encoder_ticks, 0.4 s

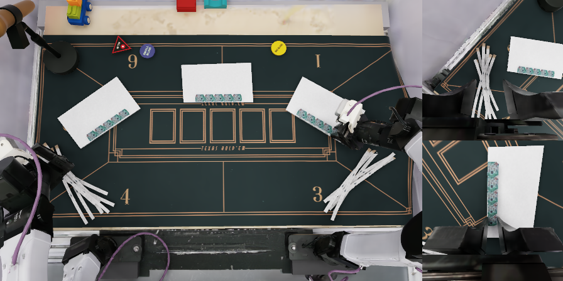R joints -25 107 61 -39 -40 -81, 332 -367 24, 33 55 -77, 85 -52 -1, 23. L joints 27 59 29 -17 -9 -15, 230 441 85, 51 42 -75, 69 -72 6, 65. Camera 209 17 813, 12 -1 -99, -1 -100 1
1763,3263,2742,1602,1590,1121,23,2358,2724,2374,1851,1947,1879,65

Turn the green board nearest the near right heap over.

1763,3263,2742,1602,1590,1121,17,2377,2711,2352,1839,1928,1902,65
